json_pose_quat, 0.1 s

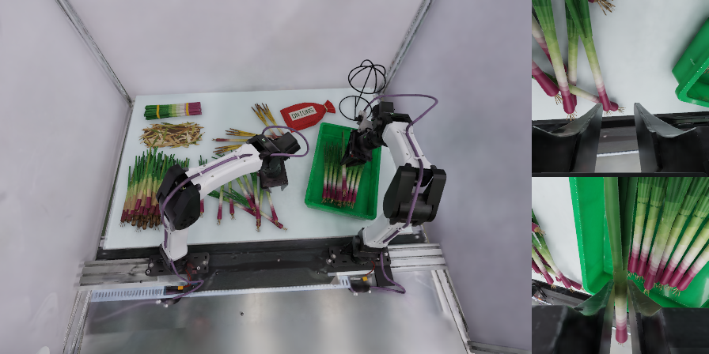R 300 -278 132, 22 38 -90, -17 -89 -42, 13. L 220 -32 120, 19 -11 -97, 10 -99 13, 34. Camera -169 13 963, 45 -1 -89, -5 -100 -1
{"right": {"position": [0.300, -0.278, 0.132], "rotation": [0.205, -0.969, 0.104, -0.090], "gripper": 0.013}, "left": {"position": [0.220, -0.032, 0.120], "rotation": [0.062, 0.992, 0.054, 0.094], "gripper": 0.034}}

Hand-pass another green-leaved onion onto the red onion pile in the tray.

{"right": {"position": [0.287, -0.320, 0.131], "rotation": [0.118, -0.983, 0.115, -0.078], "gripper": 0.010}, "left": {"position": [0.209, -0.017, 0.091], "rotation": [-0.010, 0.994, 0.066, 0.085]}}
